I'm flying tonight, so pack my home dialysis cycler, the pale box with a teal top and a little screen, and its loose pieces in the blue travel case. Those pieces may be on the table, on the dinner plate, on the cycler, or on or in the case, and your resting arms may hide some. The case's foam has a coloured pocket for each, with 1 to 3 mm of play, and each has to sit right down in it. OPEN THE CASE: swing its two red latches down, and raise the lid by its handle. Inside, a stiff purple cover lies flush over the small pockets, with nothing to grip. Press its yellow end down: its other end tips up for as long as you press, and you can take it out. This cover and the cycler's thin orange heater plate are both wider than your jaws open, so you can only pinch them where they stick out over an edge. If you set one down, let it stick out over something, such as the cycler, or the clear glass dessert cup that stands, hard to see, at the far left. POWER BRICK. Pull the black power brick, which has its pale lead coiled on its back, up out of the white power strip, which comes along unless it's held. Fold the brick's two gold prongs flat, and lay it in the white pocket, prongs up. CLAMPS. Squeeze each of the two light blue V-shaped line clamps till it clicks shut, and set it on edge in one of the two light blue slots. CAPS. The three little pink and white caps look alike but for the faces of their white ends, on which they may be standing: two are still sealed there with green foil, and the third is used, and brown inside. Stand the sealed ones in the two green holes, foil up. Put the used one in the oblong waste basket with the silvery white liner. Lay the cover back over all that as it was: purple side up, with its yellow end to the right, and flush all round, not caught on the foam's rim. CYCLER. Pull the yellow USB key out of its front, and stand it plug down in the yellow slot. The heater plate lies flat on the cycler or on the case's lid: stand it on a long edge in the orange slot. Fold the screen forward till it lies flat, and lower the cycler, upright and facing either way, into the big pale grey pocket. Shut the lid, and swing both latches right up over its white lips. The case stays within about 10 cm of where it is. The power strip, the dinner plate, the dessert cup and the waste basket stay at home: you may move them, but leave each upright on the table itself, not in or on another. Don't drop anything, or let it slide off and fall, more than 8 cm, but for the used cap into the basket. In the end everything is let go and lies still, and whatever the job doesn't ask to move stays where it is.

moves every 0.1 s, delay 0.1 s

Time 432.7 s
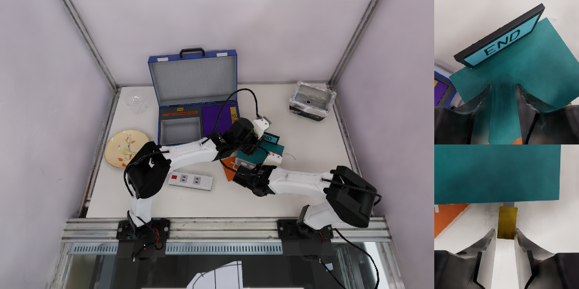C560 R541734343528576559591500458020 L533711374567557547556501417027

L497521495
L497518495
L497514495
L497512495
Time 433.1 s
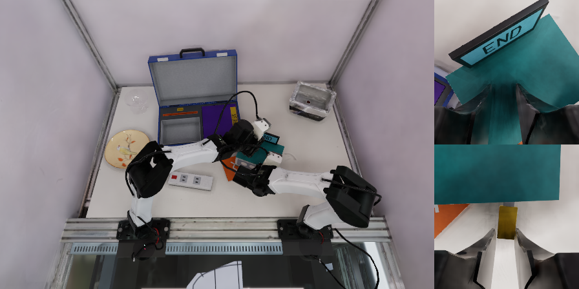C560 R541734343528576559591500458020 L533713374567557547556501417027

L497511495
L496512495
L497511496
L497508496
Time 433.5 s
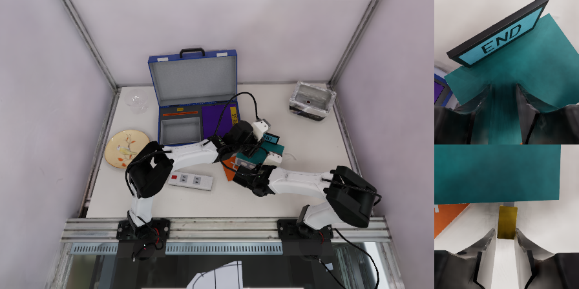C560 R541734343528576559591500458020 L534714374568556547556501417027

L496508496
L495509496498500502500
L495508496498500502500
L495508496497500503500
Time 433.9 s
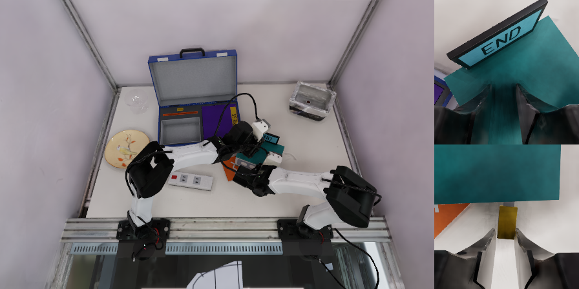C560 R541734343528576559591500458020 L534714375569555548556501417027

L495508496497500503500
L495508496497500503500
L495508496497500503500
L495508496497500503500
L495508496497500503500
L496508496497500503500
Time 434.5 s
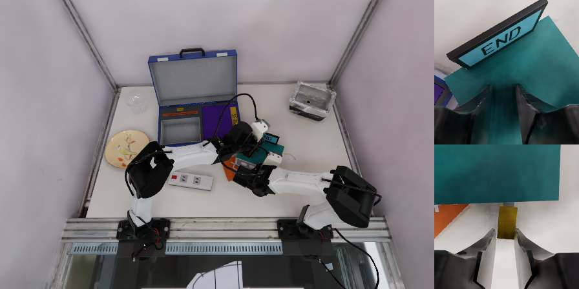C560 R541734343528576559591500458020 L534714374569555548557501418027

L496507497498500503500
L497507498498500502500
L497507497498500502500
R500500500 L497506498
R501500499 L498506498
R502500498 L498506498
R503500497 L498505498
R502500495 L498505498
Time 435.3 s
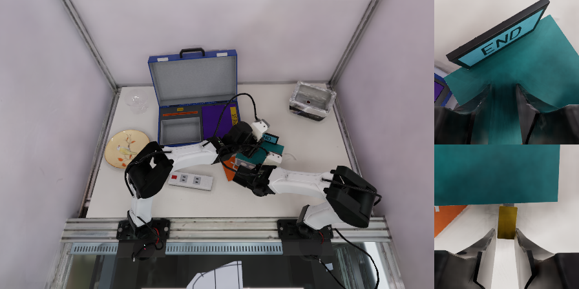C560 R541734342527576559591500458020 L533714374568555548557501418027

R502500493 L498505498
R501501491 L498505498
R501501490 L498505498
R501501490 L498505498
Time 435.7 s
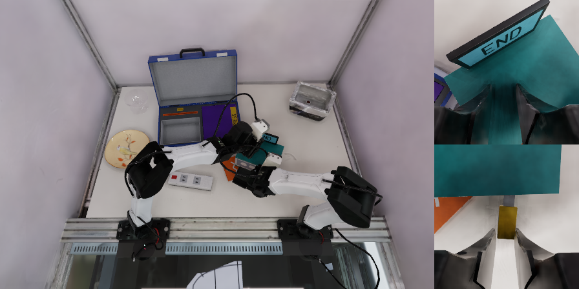C560 R540734341526577558591501459020 L533714374568555548557501418027

R502500492 L498505498
R503499493503501498490 L498505498
R503499493503501498490 L498505498
R503499493503501497490 L498505498
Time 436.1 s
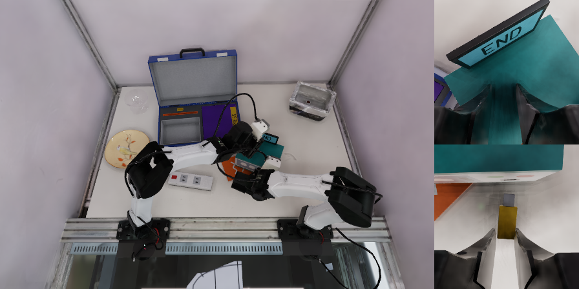C560 R538734337525578558591501459020 L533714374568555548557501418027

R503499493503502497490 L498505498
R504499496503502497490 L498505498
R504498500503502497490 L498505498
R504498503503502498490 L498505498
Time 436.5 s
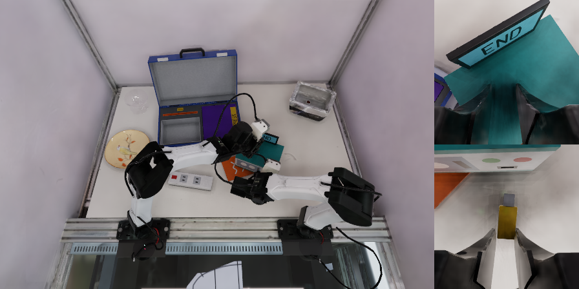C560 R538734335525578558591501459020 L533714374568555548557501418027

R503497503503501498490 L498505498
R503497503503501498490 L498505498
R503497504504501497490 L498505498
R503497504504500498490 L498505498
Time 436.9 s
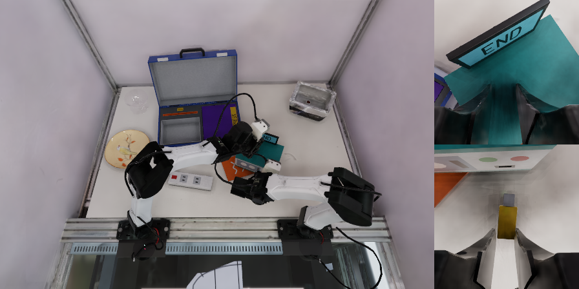C560 R538734334525578557591501458020 L533714374568555548557501418027

R502497504504500498490 L498505498
R502497504503500498490 L498505498
R502497504503500498490 L498505498
R501498503 L498505498
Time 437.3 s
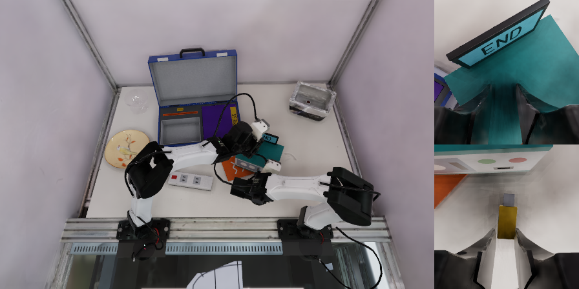C560 R539734335527577558591500458020 L533714374568555548557500418027

R500499502 L498505498
L498505498
L498505498
L498505498
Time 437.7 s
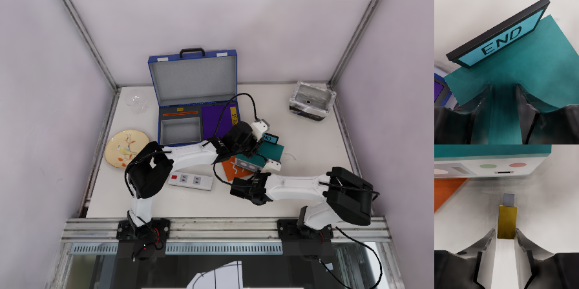C560 R539734336528575560591500458020 L533714374568555548557500418027

L498505498
R497495499500496501490 L498491498
R494489498500493501490 L497477498
R489489498500487501490 L489466492
R485490498501482501490 L483455488
R485494498501481501490 L483450488503501498500
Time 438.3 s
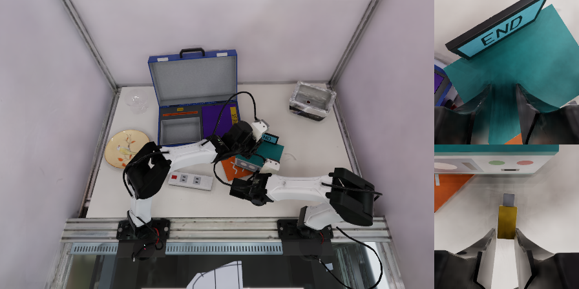C560 R537732335524575561593501463020 L530714372564562545558500418027

R483498498501480501490 L481443493505499494500
R484500498501480500490 L482436499508497489500
R486502498501480500490 L482432505510495487500
R487504497501480500490 L480431508511493485500
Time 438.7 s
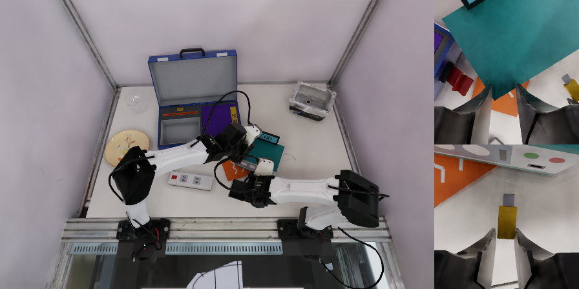C560 R532730335513575565598502479020 L518712364557572540558500418027

R487504496501479500490 L478433512512491485500
R485504496501479501490 L472438515511489485500
R484504495500478501490 L470441517511488486500
R483504495500478502490 L470442517511487486500
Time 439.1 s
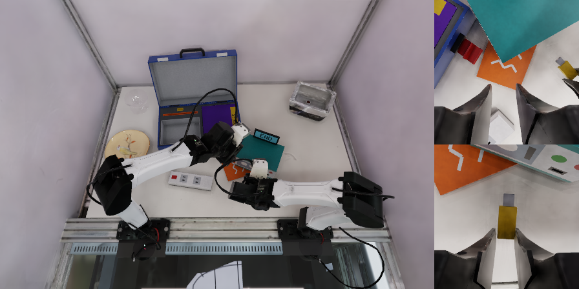C560 R529730335502573568600501496020 L506706360554573542562500421027

R482505494499478502490 L470443516512487487500
R480505493499477502490 L470444516512487487500
R479505492498477502490 L469445516512487488500
R478505492498476503490 L468446516512487488500
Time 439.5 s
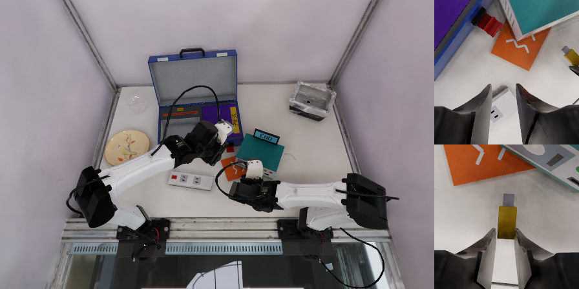C560 R526730335493573568599500511020 L494701358550574546568499427027

R483504492498481503490 L481452518513490488500
R483503493498481504490 L481454517512491489500
R482502493499481504490 L478454516512490489500
R480503493499479504490 L471452516512489490500
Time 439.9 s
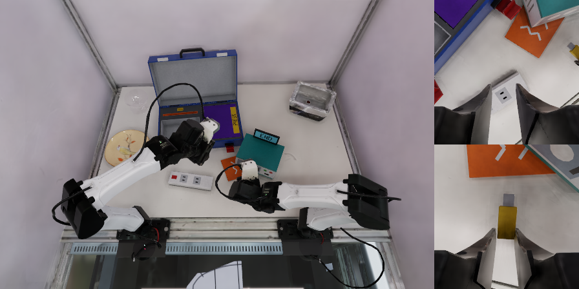C560 R522731334482573566596499528020 L482696357544575549575500434027

R479503493499478504490 L466449515513488489500
R478502493499477504490 L466449514513488490500
R477501493499477505490 L466451513513489491500
R481501494499481505490 L480457515513493491500
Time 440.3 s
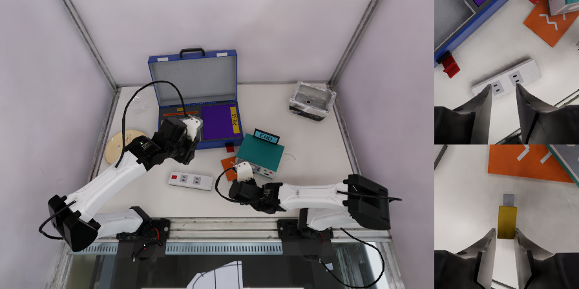C560 R518731333472573562590498543020 L468692355537576553582499443027

R481501495499481505490 L480455516514493491500
R481501495499481505490 L478453517515493491500
R479501494500479505490 L471449516516492491500
R478501493500477505490 L467445516517493492500
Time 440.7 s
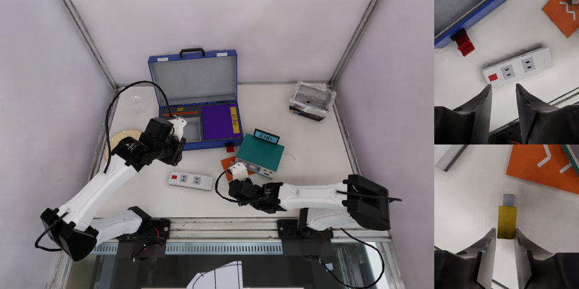C560 R514731332463573557583499556020 L456691353530579553588499452027

R478502493500476505490 L467442515518494492500
R478502494500476505490 L468441516518495493500
R476502493500474505490 L467443516518495494500
R474502492500472505490 L466445515518496496500
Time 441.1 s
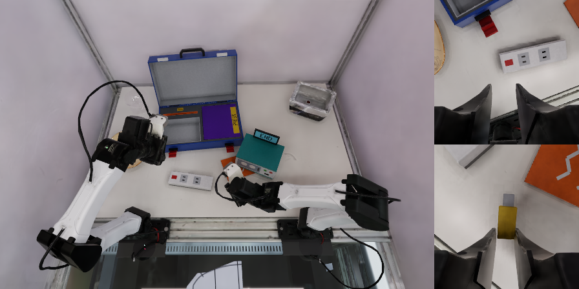C560 R510731331454573551574499567020 L444687351524580554592498462027

R476501492500475505490 L474449516519498497500
R474499492500473506490 L478451517520499498500
R471496491501471507490 L481452518520500498500
R468494492501470508490 L477452520520499499500
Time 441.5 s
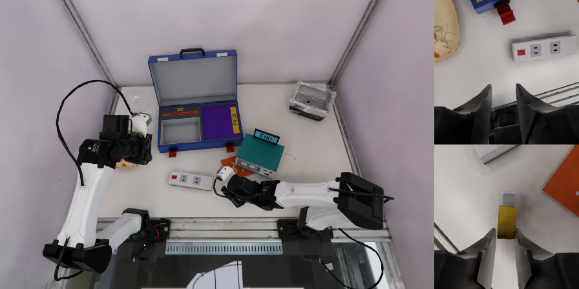C560 R506734330446575539558499581020 L432683349520582553596496471027

R466491492502469509490 L475451521521499500500
R465487494502471511490 L480454522521501501500
R465483495502474512490 L484456522521502502500
R467483496502476512490 L491459523521503502500
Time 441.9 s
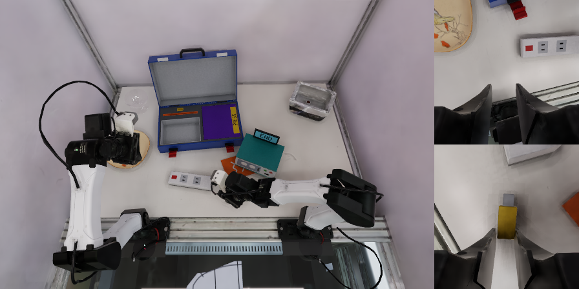C560 R502736328441576526539500592020 L425679347518582555597494477027

R469484496502477511490 L495461525522504502500
R470485496502477511490 L497462526522503502500
R471485496502478511490 L497461527523503503500
R475490496501482511490 L496462528523502503500
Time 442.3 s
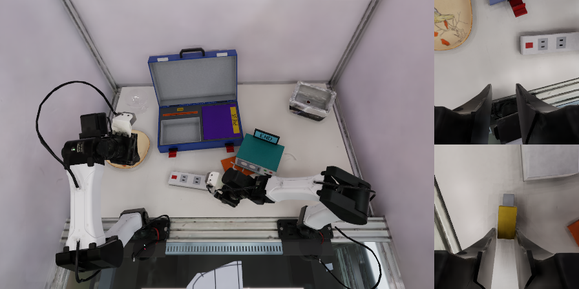C560 R498736327437576516524500597020 L424679346519582553597493476027

R478493497501486511490 L496461528523502503500
R482496498501490511490 L496464528521501503500
R483494499501492511490 L496470527519501502500
R485495499501493510490 L496479523515500502500
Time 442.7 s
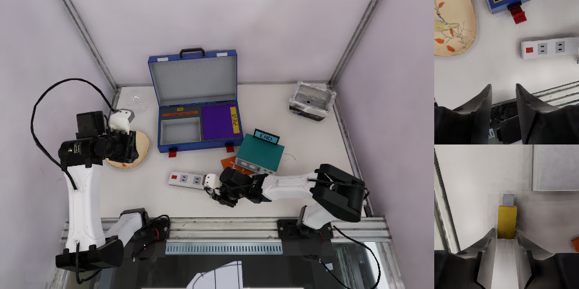C560 R496737327435575511517500599020 L424675347520579558596495474027

R488498499501493509490 L497486519512500501500
R490502498500494508490 L498489516509500501500
R491504497500494508490 L498492512507500501500
R492502497500494508490 L498495509504500501500
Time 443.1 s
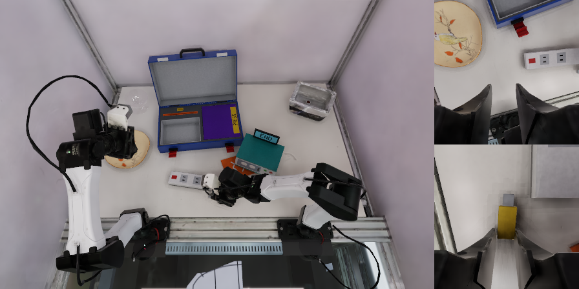C560 R494738327433574511516500599020 L423671351519573565596499473027

R493499496500494508490 L499497505
R493497496500494507490 L499499502
R494497496499494507490
R494497496499494507490
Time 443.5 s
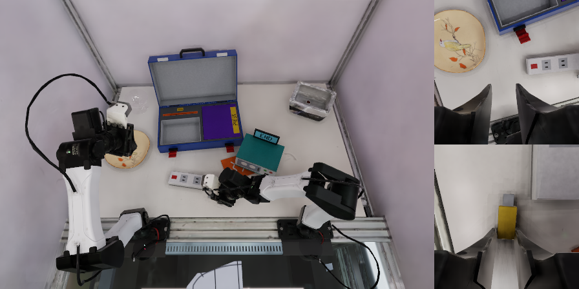C560 R493739328433573512516499599019 L423670353519571568596500473027

R494497496499494507490
R494497496499494506490
R495497496499495504490
R496498497500497503490
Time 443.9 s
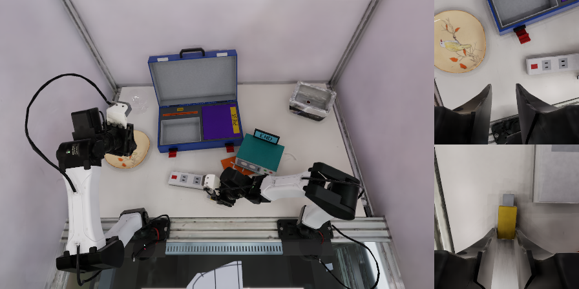C560 R492739327430571509513500599019 L423670353519571568596501473027

R497498498 L500501498
L500502498
L500502498
L500502499
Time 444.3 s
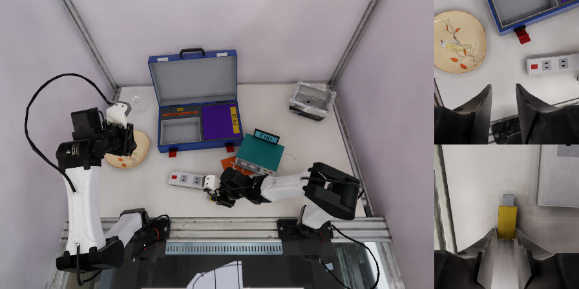C560 R492738326428569507511501599019 L423669353519571568596501473027

L500502499
L500502499
R500499501500501500525 L500502499
R500499502500501500525 L500502499
R500499501500501500523 L500502499
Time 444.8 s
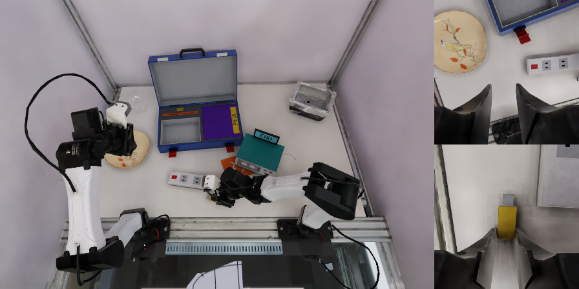C560 R492738326428569507511501599020 L423669353519571568596501473027

R500499501 L500502499
L500502499
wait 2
R502489501 L512511495497505504505
R503478501 L523519491494511507505
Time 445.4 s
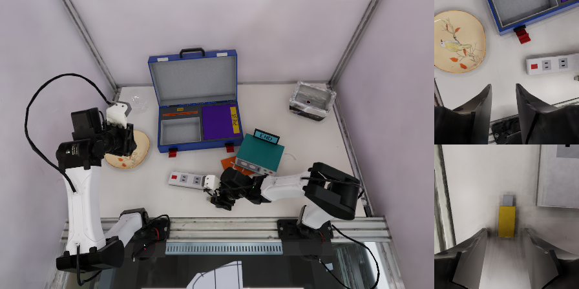C560 R492738326428569507511501599043 L423669353519571568596501473028

R503476501 L523521490494511508500
R511469506500506501500 L521524489493510508500
R521468511500511501500 L515524490493507509500
R533469514499515499500 L517526490492508510500
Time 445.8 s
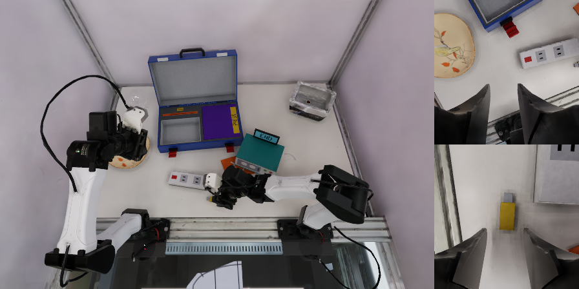C560 R494732327428568508512501599043 L431674351524575561590506458031

R538470514499517498500 L521527489492509510500
R543476512497518496500 L519527489492508511500
R546481510496518495500 L518527489493507511500
R536490506496514495500 L510521493494503508500
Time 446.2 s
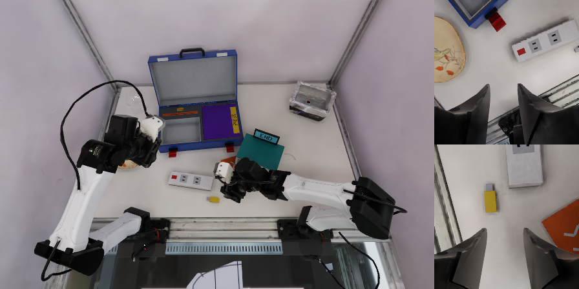C560 R502721332427565521527499596043 L439680347526580554582511444031

R535489506496514495500 L510522493494503509506
R535487507496515495500 L512523493494504509506
R540481510496517496500 L517526490493507511500
R530480509498514498500 L513521492494505508500
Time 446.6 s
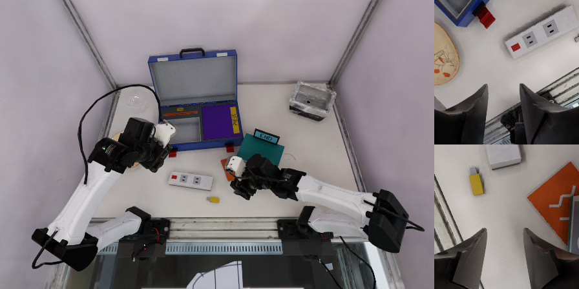C560 R513717334433568529540500592043 L445684345524585547576514436037

R529476509498513499500 L512521493495504509500
R532477508497514498500 L512522493495505509500
R538474510497516497500 L517524490495507510500
R530478508498513498500 L513520492496505508500
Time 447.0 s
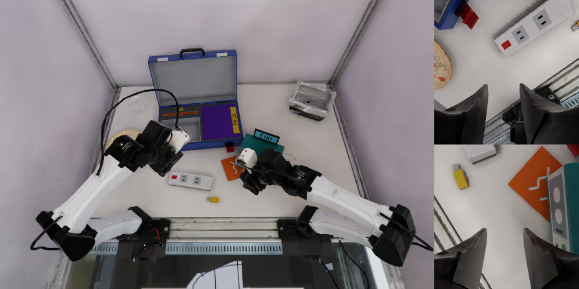C560 R522710338437568538552501585043 L450690343521589539567516428037

R530478506498512498500 L513520494496505509500
R532480506497513498500 L514520494496506509500
R539476509497516498500 L519523493496508510500
R528478505498512499500 L515519494497506508500
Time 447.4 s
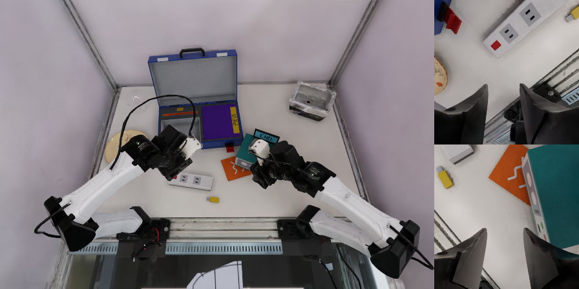C560 R532704341444569546564501577043 L456695340518593532558516420037

R528478503498511499500 L514519494497506508505
R530479503497511498500 L515520494497506508505
R536474506497513499500 L520523493497509509500
R527478504498509499500 L516519495498507507500
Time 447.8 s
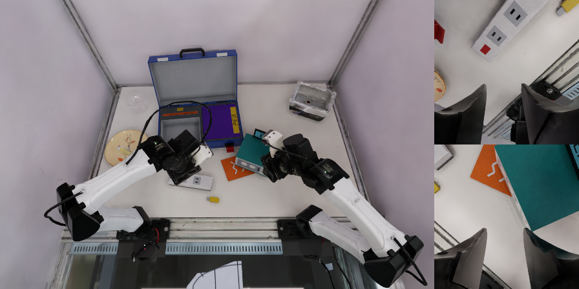C560 R541697345452569554576501565043 L461700338513596525548516414041

R525479502498507499500 L516518495498507507500
R526480501498507499500 L516518495498508508500
R533474504498510499500 L520521493497510509500
R525478503499507499500 L517516494498509507500
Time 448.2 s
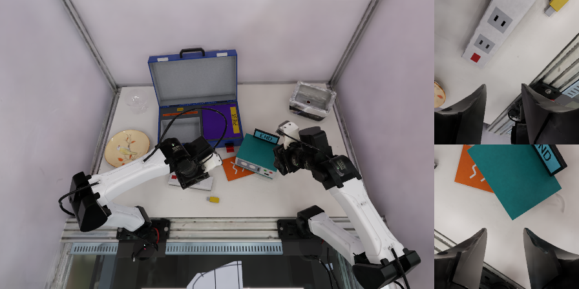C560 R551690348461569561584501554043 L467706335507598519539515409041

R522479502498506499500 L519513496499509506500
R523481502497506499500 L521511496499510505500
R530476505497510500500 L526514494497513507500
R523480504498507500500 L521511495498510505500
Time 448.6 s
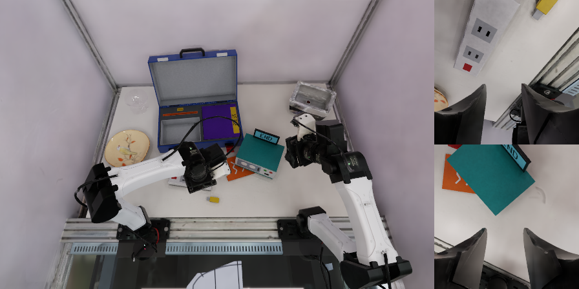C560 R561682350469569566591500542043 L472712333501599514529513405041

R521480503498506500500 L520511495498510505500
R523480502497506500500 L521511494497511505500
R529474505498509500500 L526514492496514507500
R522480504499507500500 L520512492497511506500
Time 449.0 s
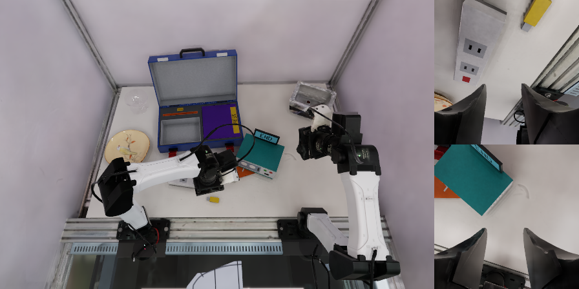C560 R570676353479569569596500530043 L478716332495599511519512403041

R509489500 L520514490495512507500
R500497496498498501500 L520513490495512507500
R498496496498497501500 L523514489495513508500
R498495497 L513511489495511507500
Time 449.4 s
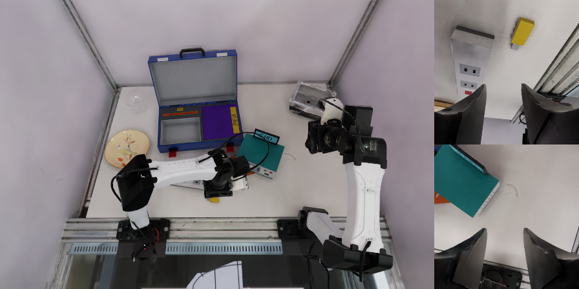C560 R575673355483570569597500523043 L484721330491599508509509401041

R498495498 L508508489495509507500
R497496498 L507504491496508506500
R497496498 L508504492496508506500
R497496498 L505506491496507507500
